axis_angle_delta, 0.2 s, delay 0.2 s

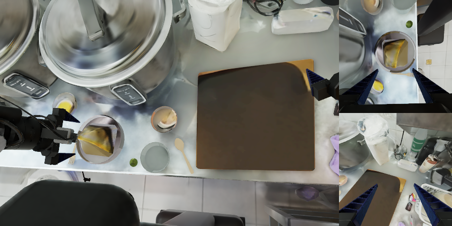R 441 -414 267, 75 31 -58, 39 -92 1, 103. L 276 297 134, 11 -27 -96, -99 7 -13, 102. Camera 158 -197 851, 26 24 -93, 6 -97 -23

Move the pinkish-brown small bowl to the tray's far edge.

left position: -0.1 0.9 0.2; rotation: 0.32 0.92 0.21 0.3; gripper: 10.3
